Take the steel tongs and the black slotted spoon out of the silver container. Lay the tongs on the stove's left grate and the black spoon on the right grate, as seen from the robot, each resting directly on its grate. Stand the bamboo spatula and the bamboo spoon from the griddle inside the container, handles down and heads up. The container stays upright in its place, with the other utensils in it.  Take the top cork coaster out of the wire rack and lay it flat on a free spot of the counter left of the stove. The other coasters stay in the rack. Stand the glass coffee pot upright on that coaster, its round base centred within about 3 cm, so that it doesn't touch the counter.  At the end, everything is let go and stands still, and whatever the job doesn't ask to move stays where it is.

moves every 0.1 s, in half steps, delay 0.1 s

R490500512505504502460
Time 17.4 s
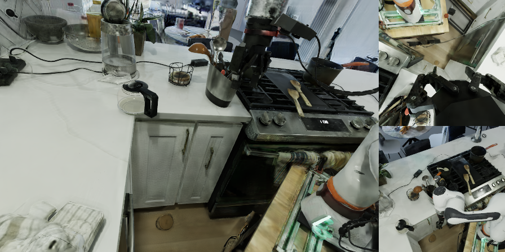C539 R547557368501597477423486437084e651484324

R479500523512506504460
R453500552524514508460
R436502574535520508463
R412502600547528512472
R395502617557532515481
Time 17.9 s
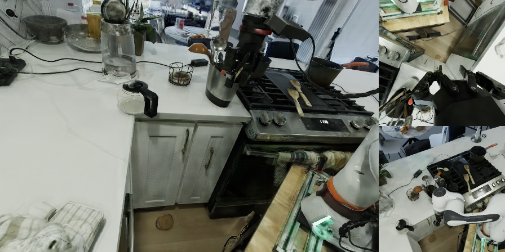C539 R540557375494599489420489441051e649484324

R388498628561536515489
R389498630562538517500
R408494623563538519500
R426492616564538521500
R467488600564538521500
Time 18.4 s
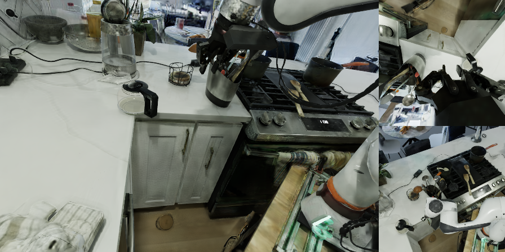C539 R522558397486594532409501458036e641484326

R502486589564538523500
R555484565560536522500
R594482546557532521500
R631478523552528519500
R655472509549526516500
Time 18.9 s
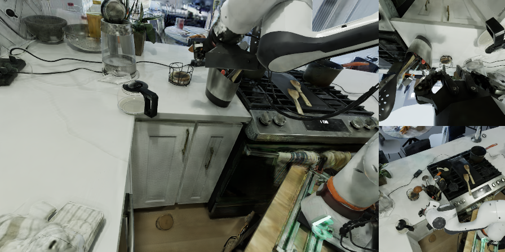C539 R524556412488573567402501481036e641484323

R668472496546524515500
R670472491544522513500
R668474492544522513500
R665476495544520513500
R638486510537516512500
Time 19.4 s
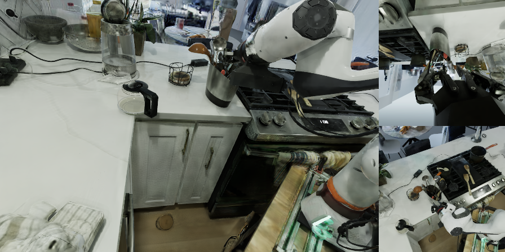C539 R550553413494553585400496496036e654489303

R614494525529512508500
R575502534519506506500
R542506538512502504500
R519504527507500502500
R506500517
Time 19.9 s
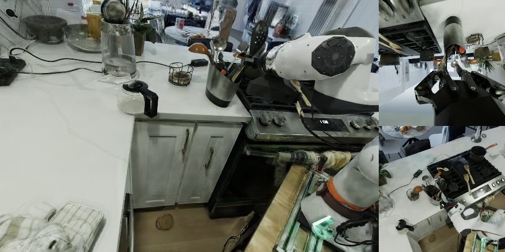C539 R566553417498541591400493501036e659497289

R501496508
R499496503
R499496503
R500496504
R500496504
R501498504
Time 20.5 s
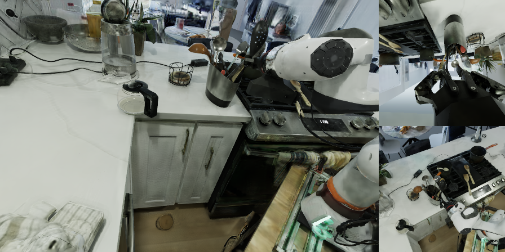C539 R566553418498540592400492501036e658497289

hold
hold
hold
hold
hold
hold
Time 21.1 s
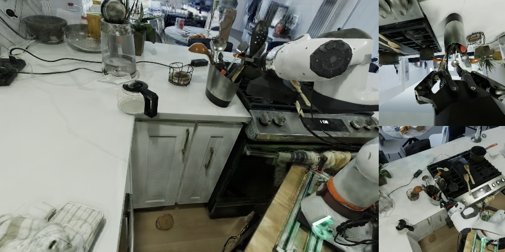C539 R566553418498539592400492501036e657497288

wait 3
R501506515
R501512530498498501500
R501520553498496501500
R499530571494494500500
R498536578492494501500
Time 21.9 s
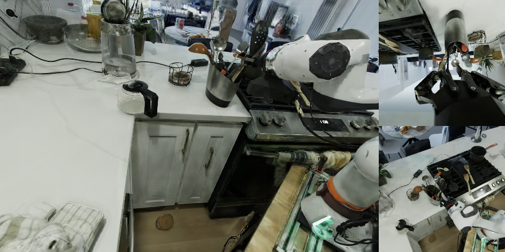C539 R567554422496538593400492499036e654496289

R493534582492494501500
R486524570492496501500
R483518558493496503500
R481508539494496502500
R484502525
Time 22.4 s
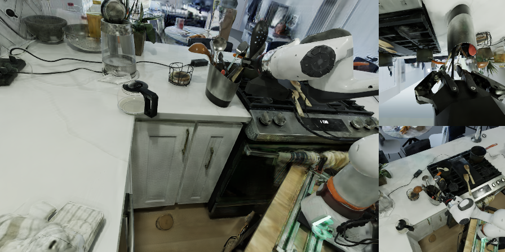C539 R568560433494540591400493496036e645492295

R485498516
R487496511
R489494511
R489494511
R491496510
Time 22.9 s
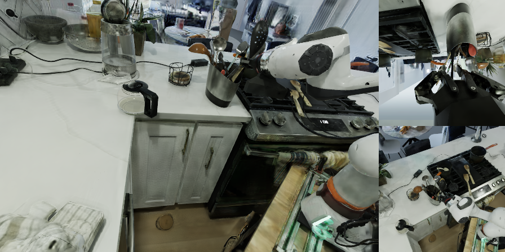C539 R567560435493541591400493495036e644491298

R492500507
R495502504498500501464
R498502501498500501464
R499500498500500500466
R500500496500500500475
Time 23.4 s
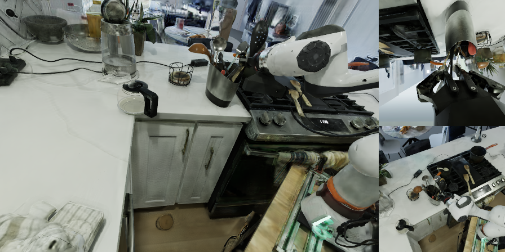C539 R566560436492542591400492495020e643490300

R500498496502500499484
R500498496502500499486
R500498496500500500486
R500498496500500500486
R501498497
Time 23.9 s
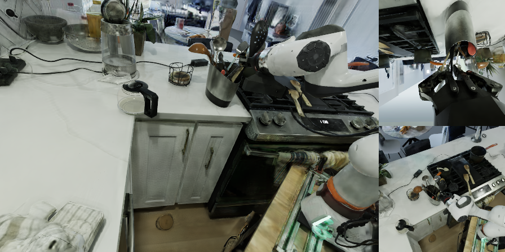C539 R566560436492542591400492495014e644490300

R503498497
R504500499
R504500499
R506500498
R506500498
R504500499
R504500499
R504500499
hold
R506480498
R506462498
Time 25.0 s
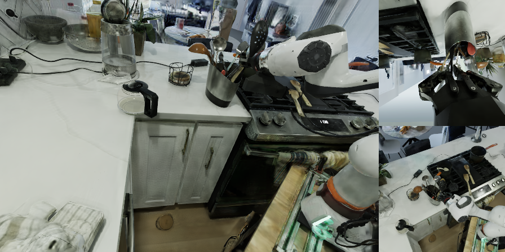C539 R566560436492542590400492495014e645490300

R507424495
R510396492
R512374491
R512364491
R512364487
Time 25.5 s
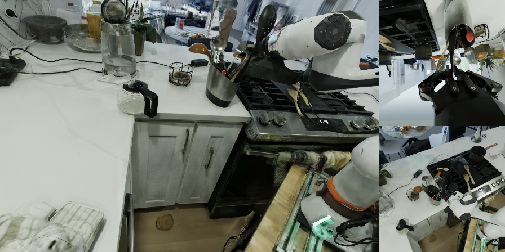C539 R568545434492542590401491496014e652492295

R513366484
R517384472
R521402464
R519430465
R517450472
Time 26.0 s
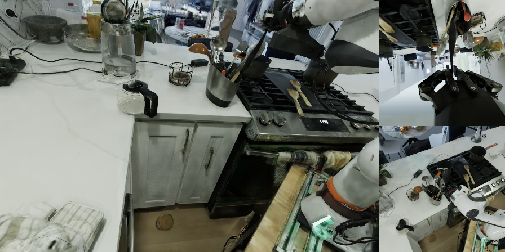C539 R572523429492542591401490495014e664497291

R510472486
R504486499
R500496504
R498500507
R498500507
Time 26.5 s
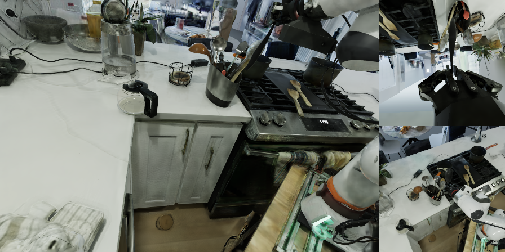C539 R574518425492541591401490495014e669500289

R498500507
R497498508
R496498506
R496496506
R495496504
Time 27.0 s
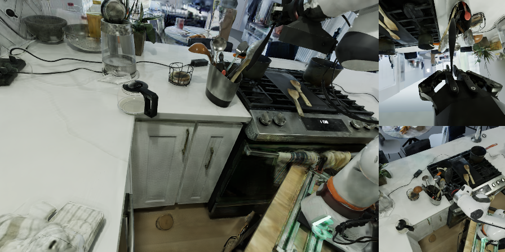C539 R574518426492542591400492495014e669499289

R495494504
R497496503
hold
hold
hold
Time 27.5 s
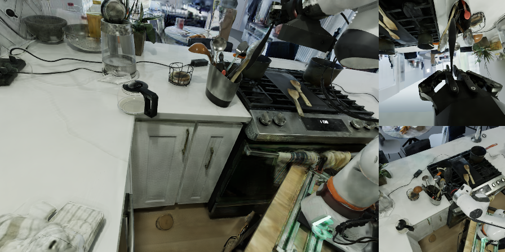C539 R573518426492542590400492495014e668498290

hold
R498500505492498497490
R492500514483496494490
R480500527463488488490
R467500538447482484490
R457500550435478480490
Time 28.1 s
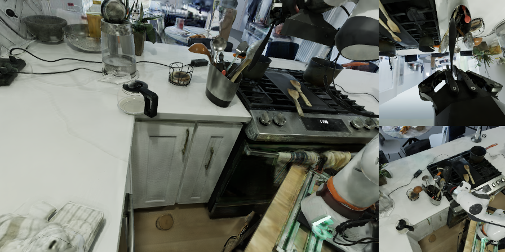C539 R573518428492552585400495494014e668496295

R449500558429476478490
R460506564429476476490
R474510568428476474490
R514520572428476474490
R547526574431476475490
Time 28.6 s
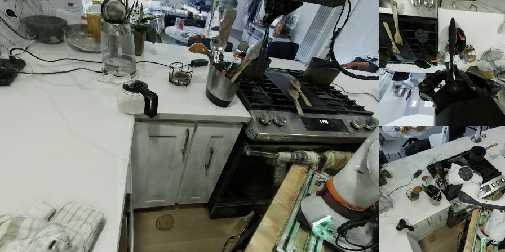C539 R571520436492586551402503479014e662487318

R588534574441480480490
R613540573451484482490
R634546565463488486490
R644548559470492488490
R655550553477494490490
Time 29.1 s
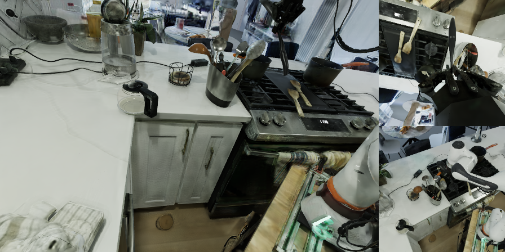C539 R591529448499599516406505465014e652484335

R660552549480496493490
R663554545481496494490
R664556543483498494490
R665558540483498494490
R665558540485498493490
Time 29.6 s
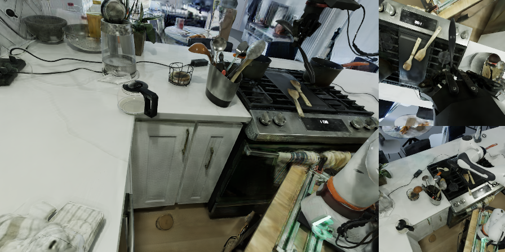C539 R622540456503600502409504460014e651484340

R665558540485498493490
R666558542485500493490
R666558544484500491490
R667558546484500491490
R668558548484500491490
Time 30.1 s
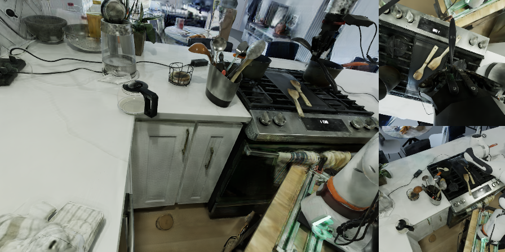C539 R654552462506600492410502456014e648485349

R670558549483498489490
R671558551483498489490
R671556551482498487490
R669556549482500487490
R666554548482500487490
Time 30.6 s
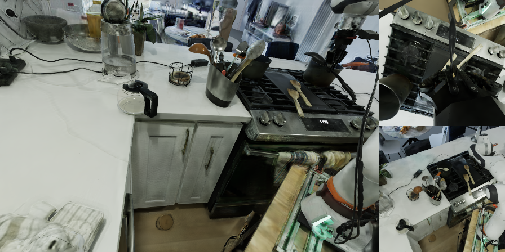C539 R684563469509598483412500453014e643492367

R661554546483500489490
R656554545483500489490
R646560545483500489490
R635566545483500489490
R613576545485500489490
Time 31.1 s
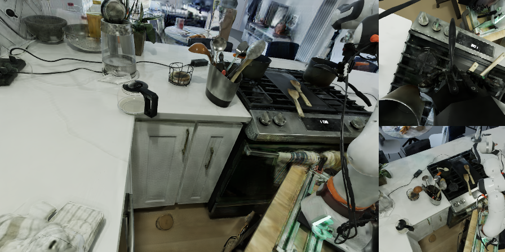C539 R712574475513596474413499451014e647506388

R595584543484502487490
R574584538484502487490
R558582536487502488490
R545570528490504491490
R535558519495504493490
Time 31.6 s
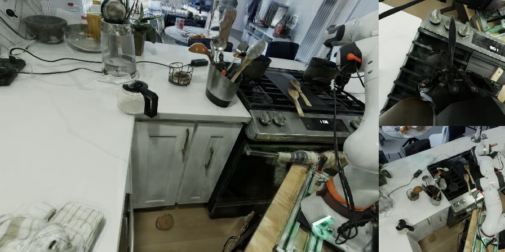C539 R725591481519592464414498449014e655523401

R528542511500506494490
R522532507502506495490
R517516506505506496490
R518506508505506496490
R517500506505508496490
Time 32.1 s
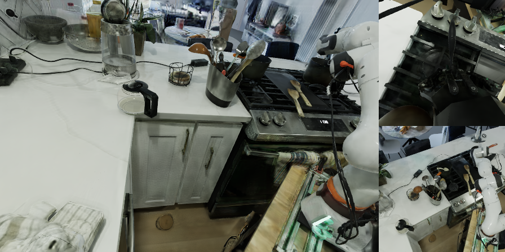C539 R727600482520590461414497449014e657530405

R519500506505508496490
R519500504505508496490
R519500504505508496490
R516500503505508496490
R512500504505506496490
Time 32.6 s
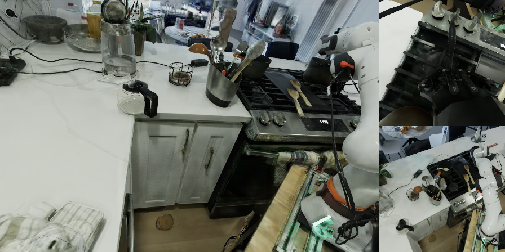C539 R728600482520590462413498450014e658530405

R506500504
hold
hold
hold
hold
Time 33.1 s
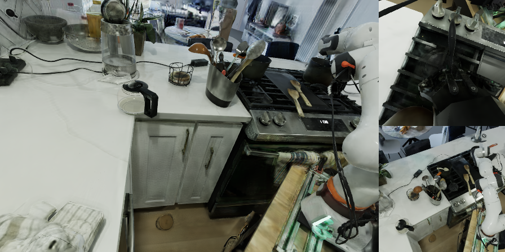C539 R729600483520591463412500452014e659531405

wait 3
R500498496
R499498496
R499498496
R499498496
R499498496
R499498496498500501526
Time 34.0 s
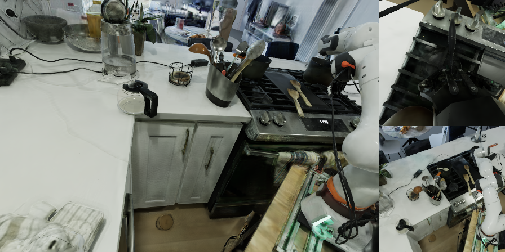C539 R729600483521591463412500452014e659531405

R499498496498500501526
R499498496498500501526
R497500497498500501519
R497500497498500501510
R497500497
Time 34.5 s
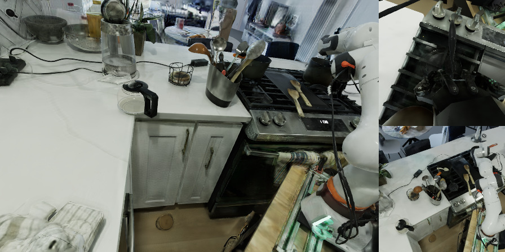C539 R729600483521591463413500452039e659531405

R499500496
hold
hold
hold
hold
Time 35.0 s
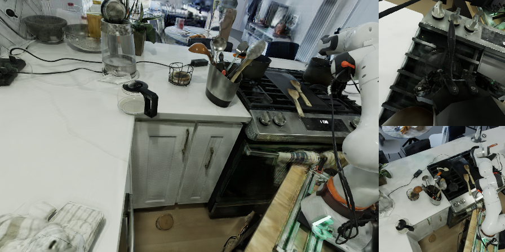C539 R729600483521590462412500452040e659531405

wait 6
R501478502
R501456502
R492412501
R485374499
R453374494507498502476
R424388490512498504476
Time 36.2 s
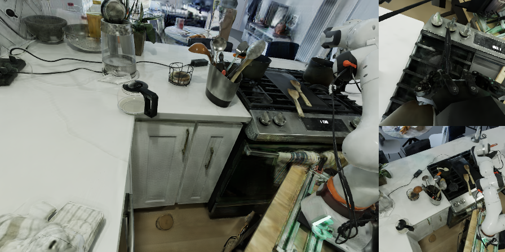C539 R727588482521590461412500452039e659528403

R392414481513498506478
R366436469513500506488
R351452462513502506500
R346462460515502507500
R340464456518502508500
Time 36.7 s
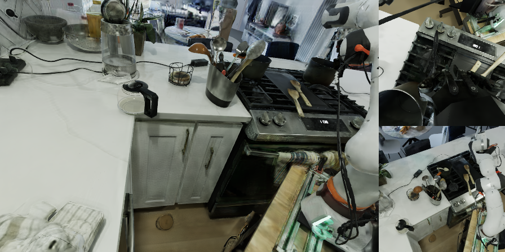C539 R707570481521593468413502450016e648513394

R337462453521502509500
R331458451521502509500
R326456448523502509500
R323454452523500509500
R320454453523500510500
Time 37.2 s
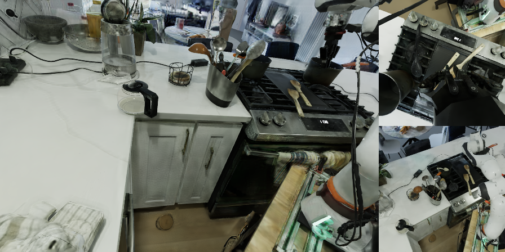C539 R676559475519596477413505451016e639496376

R320454455525500510500
R325454455525502510500
R327452456525502510500
R330450458525502510500
R331450459524502508500
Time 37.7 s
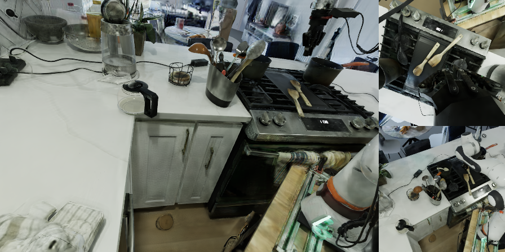C539 R642547468515598490414508450016e640488357

R331448461523502509500
R332448463522502507500
R335448466520502507500
R336448468522502507500
R337446470522504507500
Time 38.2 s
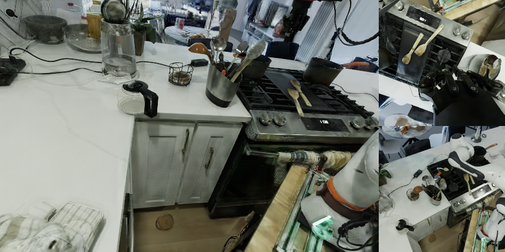C539 R608536460511599502414510450016e641485348

R334452469524504506500
R331462466524504508500
R332492459519504506500
R336520451515504505500
R355560446510504503500
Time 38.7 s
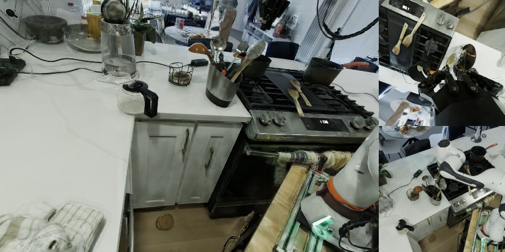C539 R576528450507599514413513452016e638485344

R371594446505504502500
R399614459
R421618472
R447614496
R464608513
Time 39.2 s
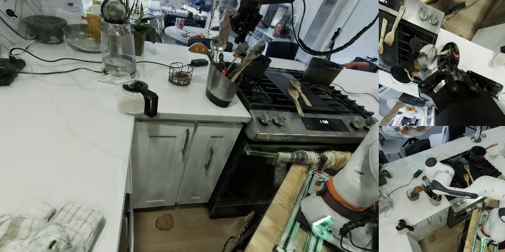C539 R553543440507598516413514452016e634485344

R480600531
R488596541
R494580541
R497564537
R499540526
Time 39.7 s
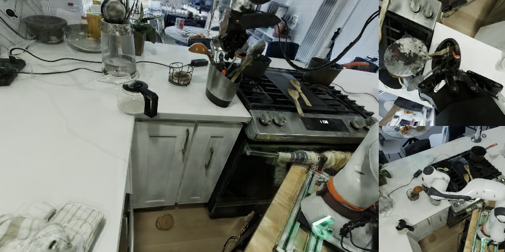C539 R550560443508598516413515452016e630486347

R498522518
R498512511
R497510510
R499510509
R499510509
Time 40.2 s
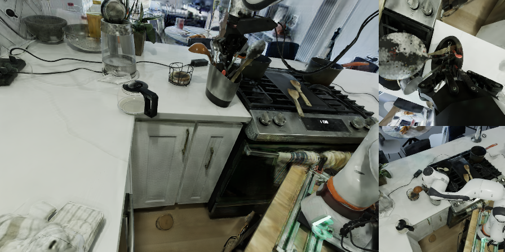C539 R550563445508598517413515453016e629487348

R499510509
R500508504
R499504503
hold
R497500499
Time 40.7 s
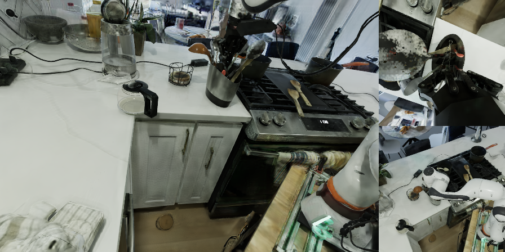C539 R550564446507598518413514453016e629487348

R497500497
R497500497
hold
hold
hold
hold
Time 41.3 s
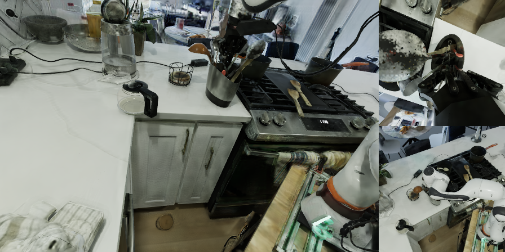C539 R550564446506598517413514454016e629487348

R498516505
R497532508500502500500
R496552512
R497564514499504498500
R499562513
R499554513
R500542511
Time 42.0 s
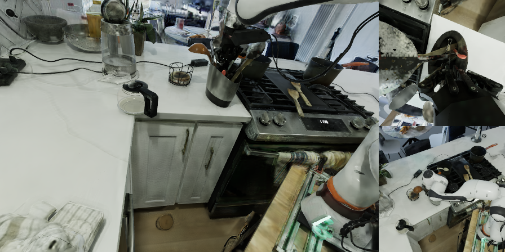C539 R549574448507598517412514455016e626488350

R501532508
R501520504
R501508502
hold
hold
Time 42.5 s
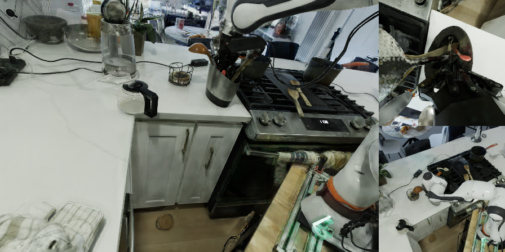C539 R548579449507598517412514455016e624489352

hold
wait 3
R502498499501500502483
R502500499501500502484
R503500497500500500486
R503500497500500500494
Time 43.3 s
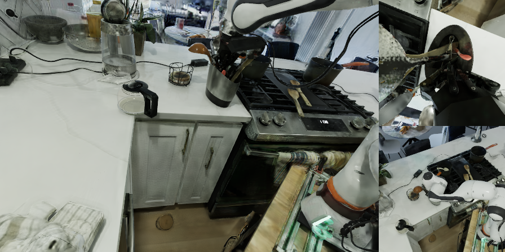C539 R548579450507598517412514455004e624489352

R502500495
R502500495
R503500497
hold
hold
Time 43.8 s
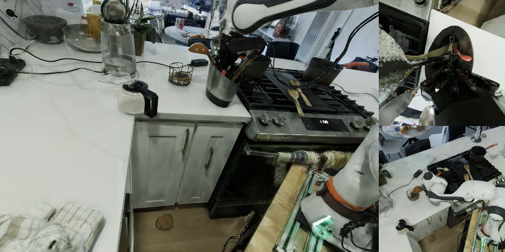C539 R549579449507598517412514455003e624489352

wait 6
R503490503496500495497
R508482505495500491497
R514472510490502485497
R516464515487500482497
R514462525486500480497
